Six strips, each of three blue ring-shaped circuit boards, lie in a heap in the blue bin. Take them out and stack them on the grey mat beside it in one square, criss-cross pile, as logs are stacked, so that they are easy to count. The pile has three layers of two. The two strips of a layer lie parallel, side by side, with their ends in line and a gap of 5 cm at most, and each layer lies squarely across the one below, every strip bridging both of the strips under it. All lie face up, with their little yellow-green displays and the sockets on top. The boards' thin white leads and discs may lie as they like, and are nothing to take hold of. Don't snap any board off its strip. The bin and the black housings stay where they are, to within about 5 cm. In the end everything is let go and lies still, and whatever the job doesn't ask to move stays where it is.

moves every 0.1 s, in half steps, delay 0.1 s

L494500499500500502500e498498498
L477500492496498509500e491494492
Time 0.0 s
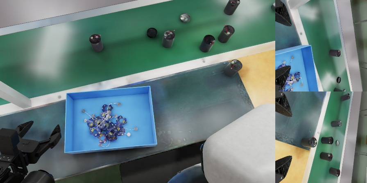C570 R635690321454560565582501557093e626669207 L411690291511561578599501485093e464677192

L452498485492498523500e482488485
L425492476490498535500e474482477
L406484471486498544500e465474471
L390472466482498554500e455466465
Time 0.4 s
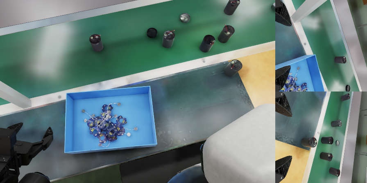C570 R635690321454560565582501557093e626669207 L400689288498566575597518486093e460674189

L383454471481502562500e450458462
L378436476479506569500e444450461
L382416487478510575500e440442463
L395398505477518579500e437434468
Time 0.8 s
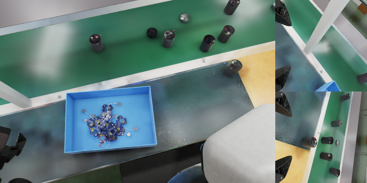C570 R635690321454560565582501557093e626669207 L375678283468568566578558479093e449666182

L416384527474526585500e432424473
L442378552474534587500e431416479
L479382580472544584500e431412489
L514396600471552580500e433408502
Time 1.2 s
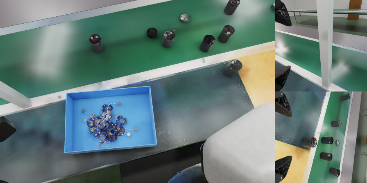C570 R635690321454560565582501557093e626669207 L360654291444550566525586455093e436651178

L551420619470560578500e434406514
L587454628466566573500e438406527
L617496625462572566500e442408540
L640534615459578560500e448412553
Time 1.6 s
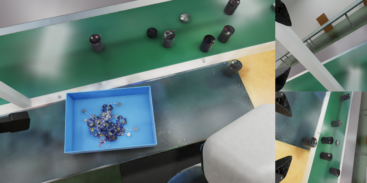C570 R635690321454560565582501557093e626669207 L373640316454536581455569443093e424632181

L652570593456578551500e454418565
L657602565452578542500e462426574
L656626535449578535500e468434584
L644638504448574531500e476444587
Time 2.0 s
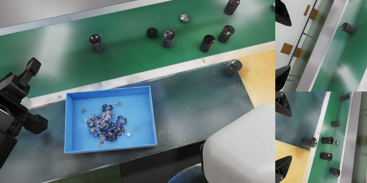C570 R635690321454560565582501557093e626669207 L404656332487553584410529468093e415617194

L629642475447568525500e484456591
L613640451445564521500e491468594
L591628435446556519500e497476593
L575616422448550515500e502484590
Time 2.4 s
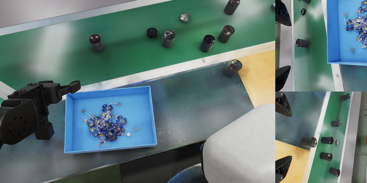C570 R635690321454560565582501557093e626669207 L429684326511581558401508509093e412608212

L560600417451546511500e507492583
L544584416453538512500e510498577
L534564427459532511500e513504572
L528550436464526508500e513506561
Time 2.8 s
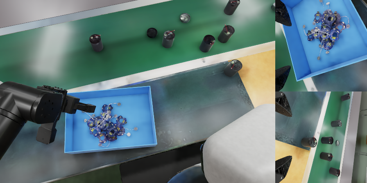C570 R635690321454560565582501557093e626669207 L440703309516596522407507536093e413607228

L520538445470520507500e513508551
L514528458477516506500e511508539
L510518469483512503500e509506528
L505510483491506503500e505504517
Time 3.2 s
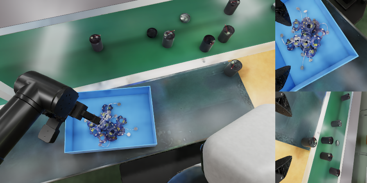C570 R635690321454560565582501557093e626669207 L444710298513599501412511547093e415608237

L501504492e503502507
hold
hold
hold
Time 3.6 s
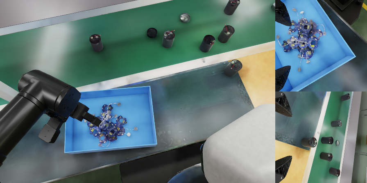C570 R635690321454560565582501557093e626669207 L444711297512599498413511548093e416608239

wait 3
L508502501498502498500e503498507
L524506500497506495500e507494518
L544510502497510495500e511486528
L562514497495512493500e517478540
L565516489493514495500e524468549
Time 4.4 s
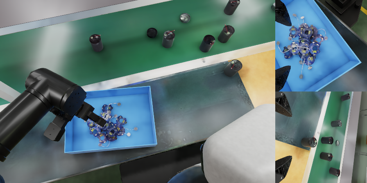C570 R635690321454560565582501557093e626669207 L451713296516599495416516552093e418606243

L559516480491514496500e529458552
L543516475490512500500e535448553
L521514471489508504500e540440550
L495510471490504508500e545434545
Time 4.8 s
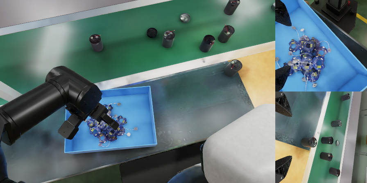C570 R635690321454560565582501557093e626669207 L464716293518598488421522557093e424598253

L470504474492498511500e546430537
L447496480495494515500e546430529
L431490487499490518500e545434520
L426484495501488518500e542440514
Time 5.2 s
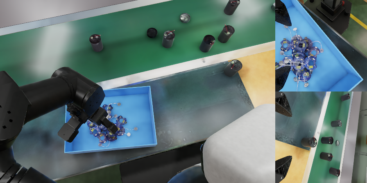C570 R635690321454560565582501557093e626669207 L459716289512598484418519554093e433585260

L427480499501488516500e537448509
L440480503501490514500e530460505
L461486503503494509500e518476501
L481494505e506488499
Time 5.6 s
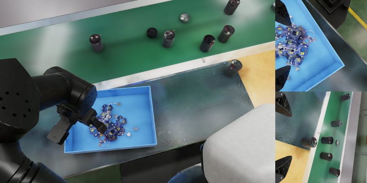C570 R635690321454560565582501557093e626669207 L447713288503599485413510548093e439576262

L494498501
hold
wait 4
L502508511500502502500e503510509
L512528537501504504500e503538527
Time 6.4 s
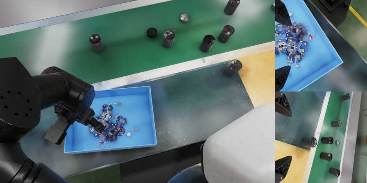C570 R635690321454560565582501557093e626669207 L445713289502599485413509548093e440576263

L526554568501506504500e506572546
L544572581e509600552
L555578575502498500500e510608547
L553570554500494498500e510598532
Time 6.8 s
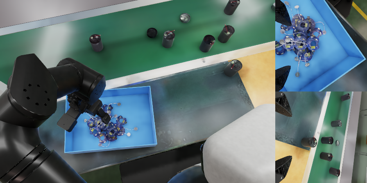C570 R635690321454560565582501557093e626669207 L450723301499599486414506550093e442589270

L539548530499496496500e507566520
L516522513e503530507
L503506505
hold
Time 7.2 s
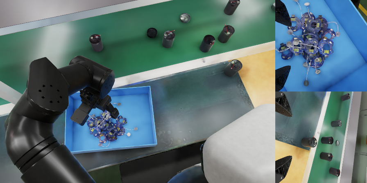C570 R635690321454560565582501557093e626669207 L457731307501599486413508548093e443600274

hold
hold
hold
L500512498502500502471
L500522498502500502471
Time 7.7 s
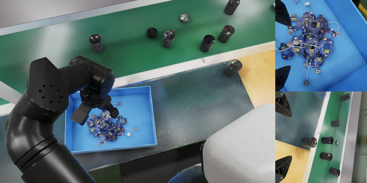C570 R635690321454560565582501557093e626669207 L456732307500599486413507548091e443601274

L503528494500498500476
L503528496500498502489
L501524496
L503520496
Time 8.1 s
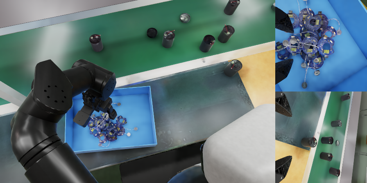C570 R635690321454560565582501557093e626669207 L457737306499599486412505548064e444604275

L500512500
L498508500
L498504502
hold
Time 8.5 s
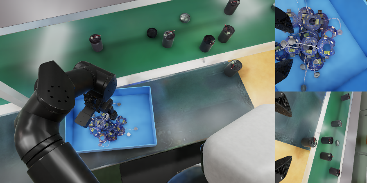C570 R635690321454560565582501557093e626669207 L457739306499599486412505548064e444606276

L500500500500500500473
L500500500500500500473
L500500500500500498479
L500500498500500498486
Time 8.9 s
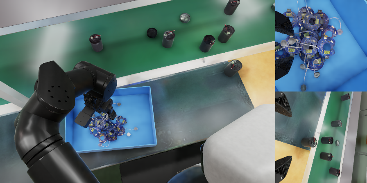C570 R635690321454560565582501557093e626669207 L457739306499599486412505548052e444606276

L500500500500500500486
L500500498500500500486
L498494500
L498486500
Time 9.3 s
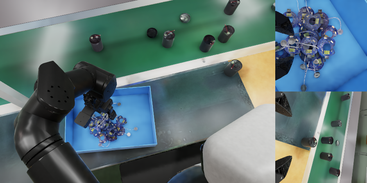C570 R635690321454560565582501557093e626669207 L457739306499599487412506548052e444606275

L494468499502484498490
L492452499505466497490
L458436494505460497490
L428428491505460497490
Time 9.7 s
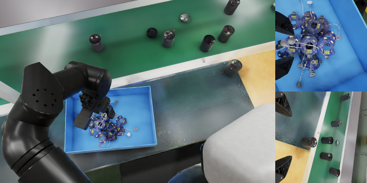C570 R635690321454560565582501557093e626669207 L455732305502599488406506534052e439601271

L407428487506460499490
L406434483507460497490
L404436482507460497490
L402436482507458497490
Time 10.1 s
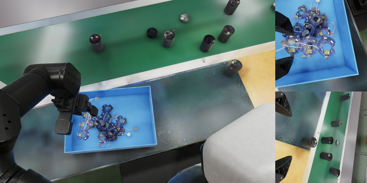C570 R635690321454560565582501557093e626669207 L438718302507599493401507507052e427594257

L401434486507458497490
L401434484507458497490
L401434486507458497490
L401436484507458497490
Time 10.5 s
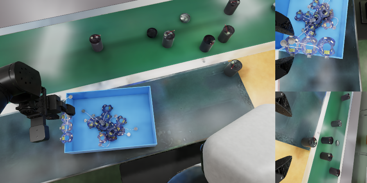C570 R635690321454560565582501557093e626669207 L419705298511599499403510478052e420590243

L399436486506458499490
L401436484504460499490
L417446487505460497490
L430456491507458497490
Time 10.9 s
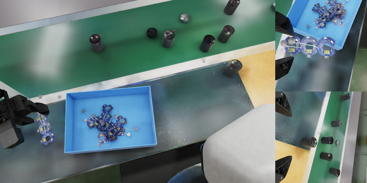C570 R635690321454560565582501557093e626669207 L400693295512599505413513452052e418589235

L459478491504474499490
L483492495502492500490
hold
hold
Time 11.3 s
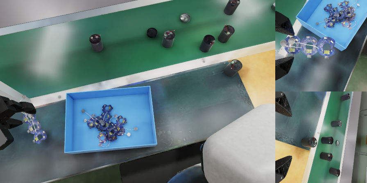C570 R635690321454560565582501557093e626669207 L393689293512599509421515440052e417589233

hold
L501504506500498500490e500502502
L498518520504490499490e499512506
L494540535506480499490e496526509
L485558540507470497490e494540511
L474576540507460497490e494552511
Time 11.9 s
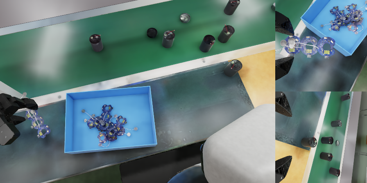C570 R635690321454560565582501557093e626669207 L393694299512598514428518433052e416593234

L458588529504448499490e492558509
L446600506498440498490e493564503
L431608477492434499490e494568499
L424610448488430500490e495566493
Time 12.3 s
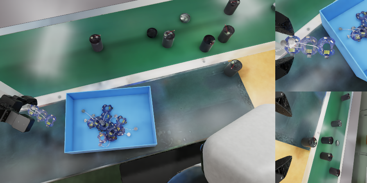C570 R635690321454560565582501557093e626669207 L384711305506598520459521411052e415604236

L425606419484428499490e497560485
L432598396480430498490e499556484
L442584386478436498490e499550482
L457568392478448498490e501542484
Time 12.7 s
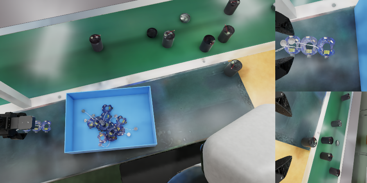C570 R635690321454560565582501557093e626669207 L370730289500600510508510401052e415616234

L471548413484460497490e501532486
L483528446490476498490e500518490
L491512474496490501490e499506494
L497502495
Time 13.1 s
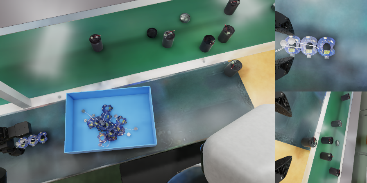C570 R635690321454560565582501557093e626669207 L365739274500600500532500405052e415621231

hold
hold
L496500497
L496500497
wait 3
L502504500
L506506501
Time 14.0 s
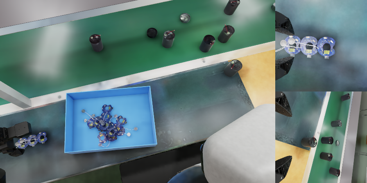C570 R635690321454560565582501557093e626669207 L364739274499600500533500405052e415621231

L510508502
L509506504
L508504503
L507504505
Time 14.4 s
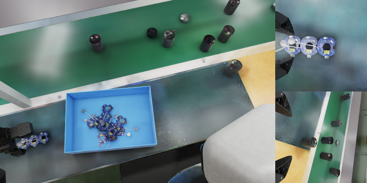C570 R635690321454560565582501557093e626669207 L365740274499600500533500406052e415621231

L509506506500502498490
L507504505
L509506506
L511506508
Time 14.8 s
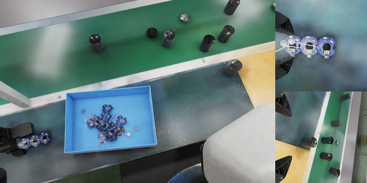C570 R635690321454560565582501557093e626669207 L366741274500600500533500405052e415621231

L511506508
L509504508
L507504505
L505506505
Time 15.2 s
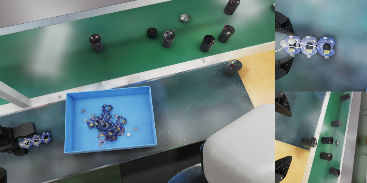C570 R635690321454560565582501557093e626669207 L367742275500600500533500405052e415622231

L505506505
L503506505
L503504505
L503506505
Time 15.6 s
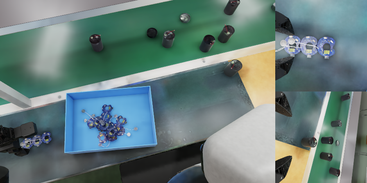C570 R635690321454560565582501557093e626669207 L368743275500600500532500405052e415622232

L500500500
hold
hold
hold
L502498500500500500514
